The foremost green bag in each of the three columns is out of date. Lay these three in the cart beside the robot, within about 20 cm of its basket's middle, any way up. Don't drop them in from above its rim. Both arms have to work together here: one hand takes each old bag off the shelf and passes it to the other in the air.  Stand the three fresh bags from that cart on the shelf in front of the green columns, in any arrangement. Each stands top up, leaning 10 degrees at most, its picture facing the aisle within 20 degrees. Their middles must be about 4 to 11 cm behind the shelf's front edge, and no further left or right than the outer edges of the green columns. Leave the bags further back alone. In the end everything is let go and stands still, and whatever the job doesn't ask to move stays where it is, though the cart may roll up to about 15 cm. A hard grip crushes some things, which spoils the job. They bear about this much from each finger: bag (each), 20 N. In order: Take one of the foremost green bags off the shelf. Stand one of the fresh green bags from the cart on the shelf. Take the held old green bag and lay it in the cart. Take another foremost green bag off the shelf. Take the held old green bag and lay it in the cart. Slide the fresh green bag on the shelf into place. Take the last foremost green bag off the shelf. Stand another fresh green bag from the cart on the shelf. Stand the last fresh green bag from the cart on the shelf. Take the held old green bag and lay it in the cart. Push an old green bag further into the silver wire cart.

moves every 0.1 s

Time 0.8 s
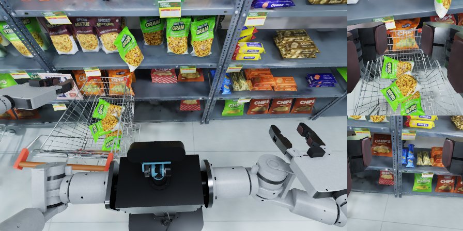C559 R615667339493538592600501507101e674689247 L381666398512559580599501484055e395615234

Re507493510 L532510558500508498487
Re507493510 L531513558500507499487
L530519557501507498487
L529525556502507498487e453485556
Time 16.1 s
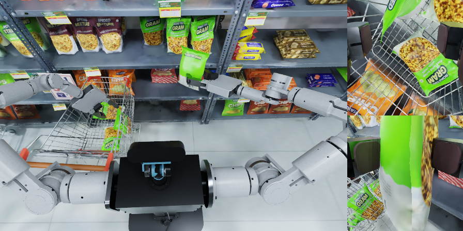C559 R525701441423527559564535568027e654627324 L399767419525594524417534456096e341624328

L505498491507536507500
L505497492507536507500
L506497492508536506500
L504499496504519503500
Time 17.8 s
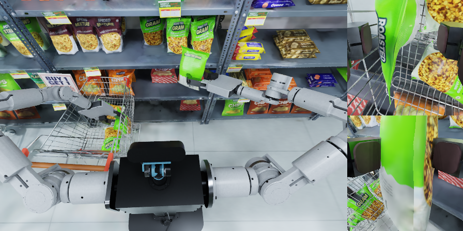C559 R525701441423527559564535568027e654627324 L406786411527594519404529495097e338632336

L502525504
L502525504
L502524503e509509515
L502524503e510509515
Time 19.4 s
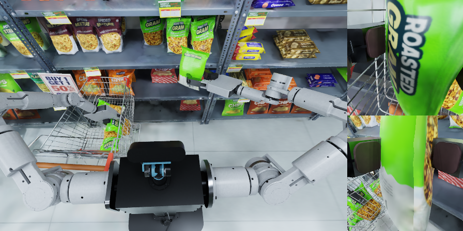C559 R525701441423527559564535568026e654627324 L407800414527594520404528496026e342638346

hold
hold
hold
hold
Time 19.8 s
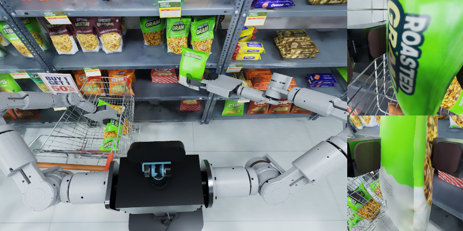C559 R525701441423527559564535568026e654627324 L406801415527594520404528495026e343638346

L500500500500500500493
L500500500500500500494
hold
hold
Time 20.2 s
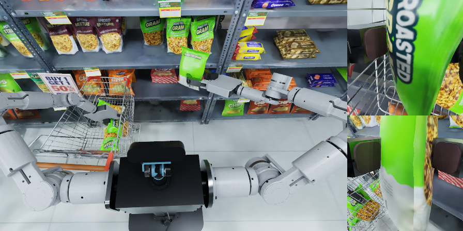C559 R525701441423527559564535568026e654627324 L406800415527594520404528495018e343638346

hold
hold
hold
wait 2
L500500500500500500496
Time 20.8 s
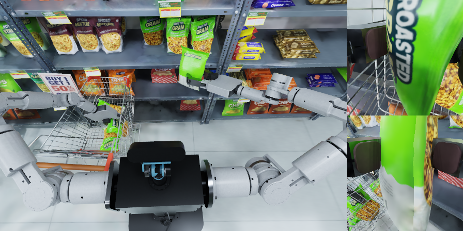C559 R525701441423527559564535568026e654627324 L406800415527594520404528495016e343638346

hold
hold
hold
hold
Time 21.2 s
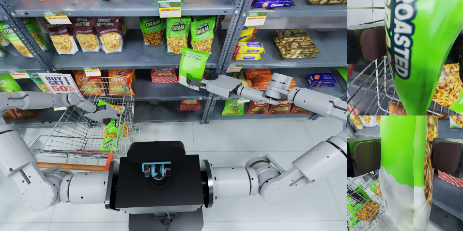C559 R525701441423527559564535568026e654627324 L407800415527594520404528495014e343637346

hold
hold
hold
hold
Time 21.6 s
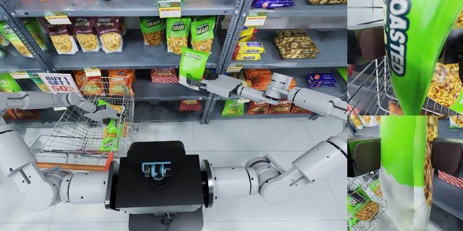C559 R525701441423527559564535568026e654627324 L407800415527594520404528495013e343637346

hold
hold
hold
hold
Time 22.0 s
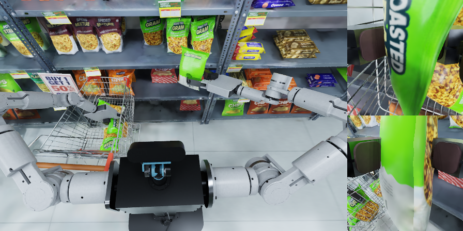C559 R525701441423527559564535568026e654627324 L407800415527594520404528495011e343637346

hold
hold
hold
hold
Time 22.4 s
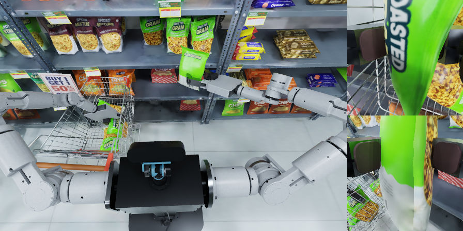C559 R525701441423527559564535568026e654627324 L407800415527594520404528495011e343637346

hold
L500500500500500500505
hold
hold
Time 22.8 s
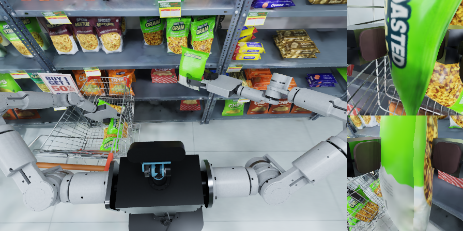C559 R525701441423527559564535568026e654627324 L407800415527594520404528495011e343637346

hold
hold
hold
hold
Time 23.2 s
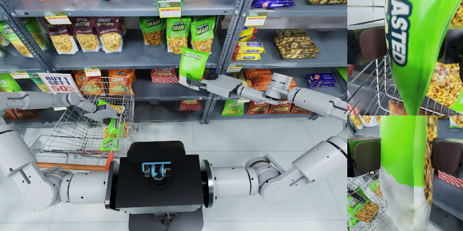C559 R525701441423527559564535568026e654627324 L407800416527594520404528495012e343637346

hold
hold
L500500500500500500505
hold
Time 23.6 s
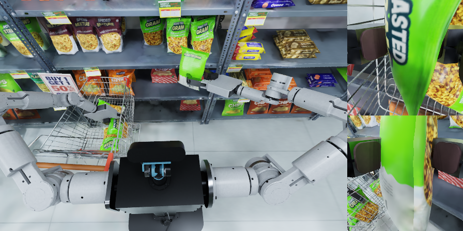C559 R525701441423527559564535568026e654627324 L407800416527594521404528495013e343637346

hold
hold
hold
hold
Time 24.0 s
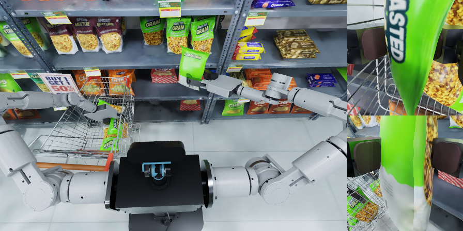C559 R525701441423527559564535568026e654627324 L407800416527594521404528495013e343637346

hold
hold
hold
hold
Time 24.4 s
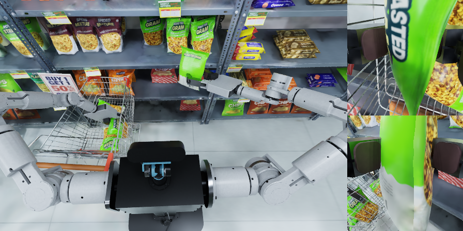C559 R525701441423527559564535568026e654627324 L407800416527594521404528495013e343637346

hold
hold
hold
hold
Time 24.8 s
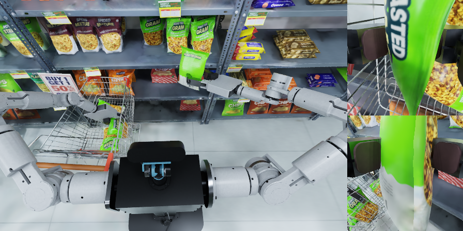C559 R525701441423527559564535568026e654627324 L407800416527594521404528495013e343637346

hold
hold
L500500499500500500505
hold
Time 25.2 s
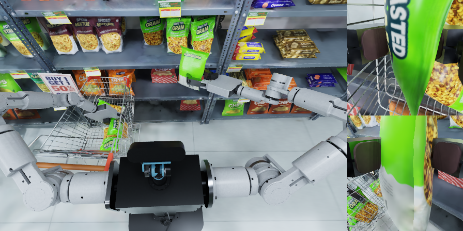C559 R525701441423527559564535568026e654627324 L407800416527594521404528495012e343637346

hold
hold
hold
hold
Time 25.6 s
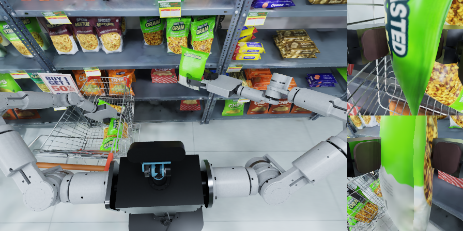C559 R525701441423527559564535568026e654627324 L407800416527594521404528495012e343637346

hold
hold
hold
hold
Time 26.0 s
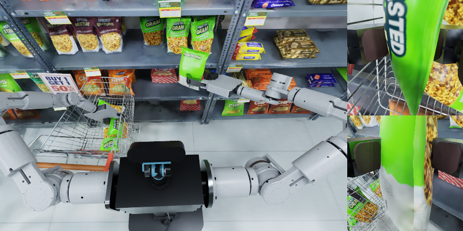C559 R525701441423527559564535568026e654627324 L407800416527594521404528495012e343637346

hold
hold
hold
hold
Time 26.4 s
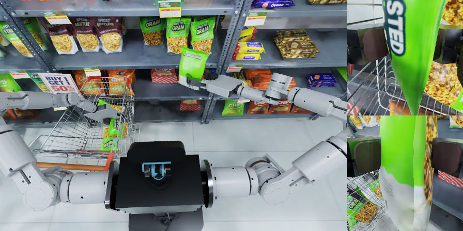C559 R525701441423527559564535568026e654627324 L407800416527594521404528495012e343637346

hold
hold
hold
hold
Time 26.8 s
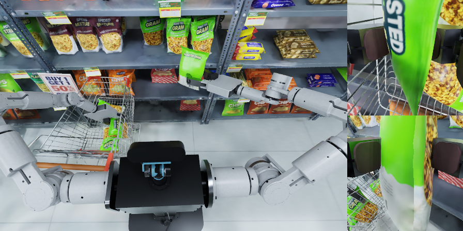C559 R525701441423527559564535568026e654627324 L407800416527594521404528495013e343637346

hold
hold
hold
hold
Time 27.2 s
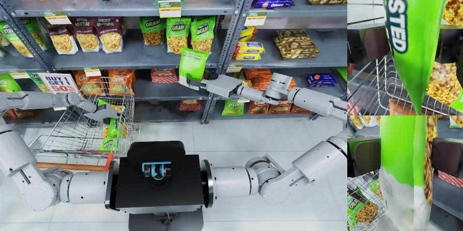C559 R525701441423527559564535568026e654627324 L407800416527594521404528495014e343637346

hold
hold
hold
hold
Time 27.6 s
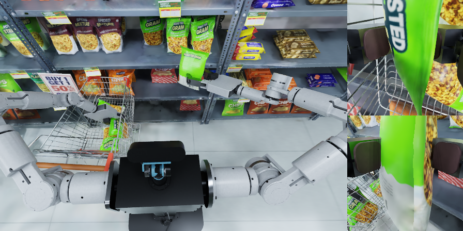C559 R525701441423527559564535568026e654627324 L407800416527594521404528495013e343637346

hold
hold
hold
hold
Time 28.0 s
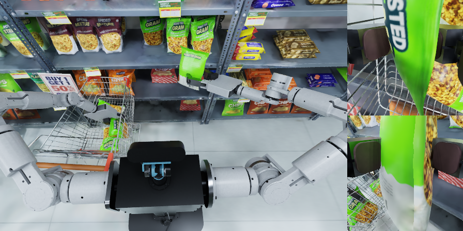C559 R525701441423527559564535568026e654627324 L407800416527594521404528495012e343637346

hold
hold
hold
hold
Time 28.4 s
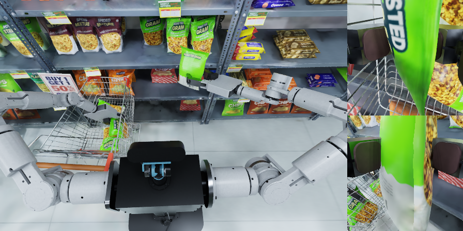C559 R525701441423527559564535568026e654627324 L407800416527594521404528495012e343637346

hold
hold
hold
hold
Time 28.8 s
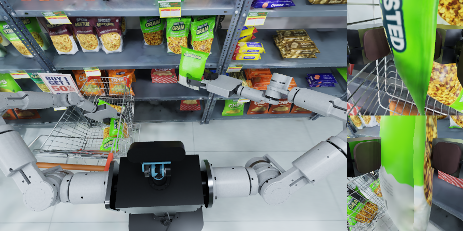C559 R525701441423527559564535568026e654627324 L407800416527594521404528495012e343637346

hold
hold
hold
hold
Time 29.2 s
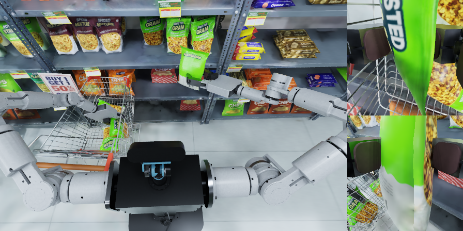C559 R525701441423527559564535568026e654627324 L407800416527594521404528495013e343637346

hold
hold
hold
hold
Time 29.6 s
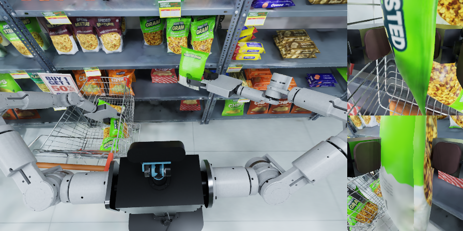C559 R525701441423527559564535568026e654627324 L407800416527594521404528495014e343637346

hold
hold
hold
hold
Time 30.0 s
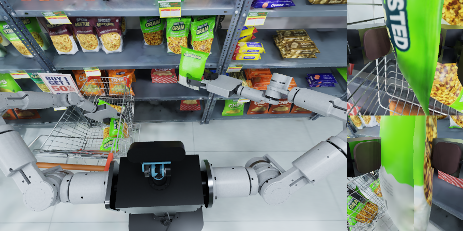C559 R525701441423527559564535568025e654627324 L407800416527594521404528495013e343637346

hold
hold
hold
hold
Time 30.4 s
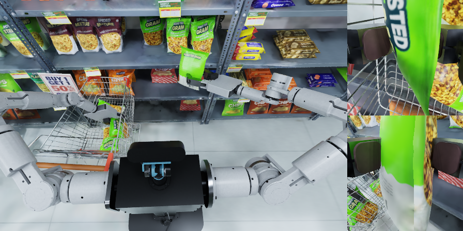C559 R525701441423527559564535568025e654627324 L407800416527594521404528495012e343637346

hold
hold
hold
hold
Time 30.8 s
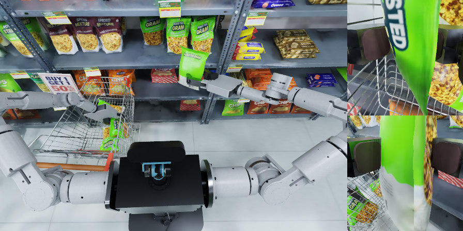C559 R525701441423527559564535568025e654627324 L407800416527594521404528495012e343637346

hold
hold
hold
hold
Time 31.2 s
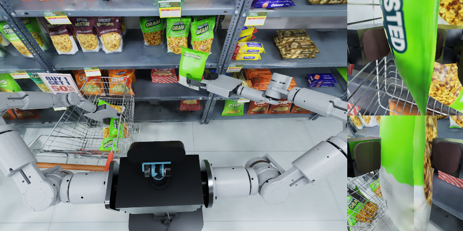C559 R525701441423527559564535568025e654627324 L407800416527594521404528495012e343637346

hold
hold
hold
hold
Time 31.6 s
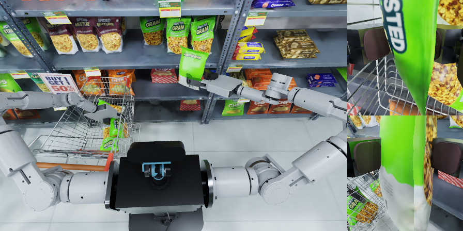C559 R525701441423527559564535568025e654627324 L407800416527594521404528495013e343637346

hold
hold
hold
hold
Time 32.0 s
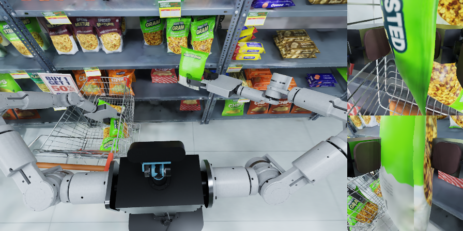C559 R525701441423527559564535568025e654627324 L407800416527594521404528495014e343637346

hold
hold
hold
hold
